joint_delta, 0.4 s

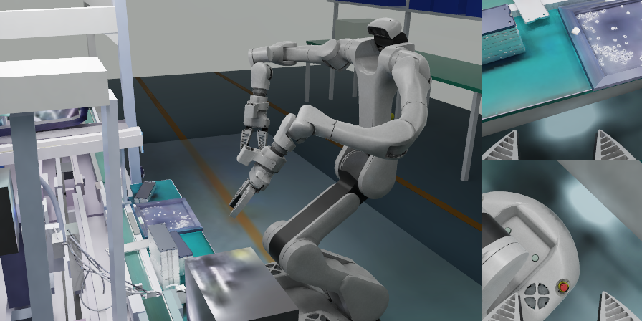R joints -45 -82 -36 -133 102 -79 -14, 141 -234 149, 21 21 -96, 71 -71 0, 69. L joints 45 45 43 -105 -97 61 47, 365 126 111, 54 -20 -82, -34 -94 0, 67. Base. Camera 966 1629 870, -36 -87 -34, -92 38 0

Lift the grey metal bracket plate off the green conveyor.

R500500500500500500500499 L500500500500500500500501 B520497500
